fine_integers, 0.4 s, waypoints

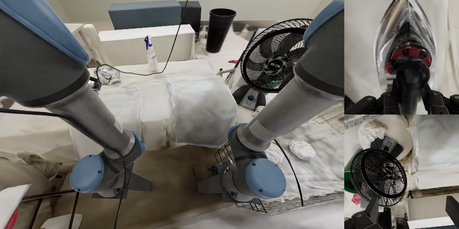R 261 -538 721, 47 3 -88, -3 100 2, 87. L 468 537 261, 6 -12 -99, 99 13 4, 31. Camera -49 3 660, 57 3 -82, 3 -100 -1
26133,-53831,72126,-266,26462,350,8740,46790,53680,26131,19954,22607,-809,3057

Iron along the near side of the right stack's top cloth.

26133,-53831,72127,-266,26462,349,8753,42965,37377,17782,19497,22082,-785,5
